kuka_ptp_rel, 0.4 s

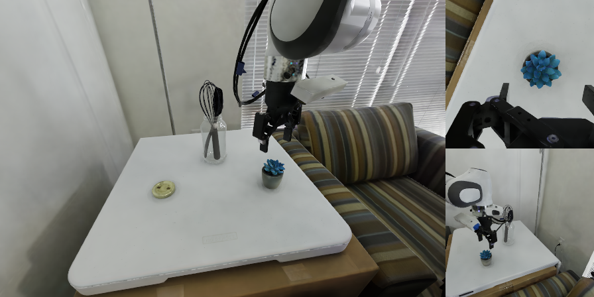R joints 14 34 -12 -111 11 143 0, 617 24 130, -2 -1 -100, 10 100 -1, 88. Camera 390 405 373, 66 -56 -50, -66 -75 -3

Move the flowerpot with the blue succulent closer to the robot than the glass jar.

PTP_REL {A1 -1.92, A2 4.15, A3 2.75, A4 -0.76, A5 0.05, A6 5.97, A7 -7.67}
GRIP(87.4)
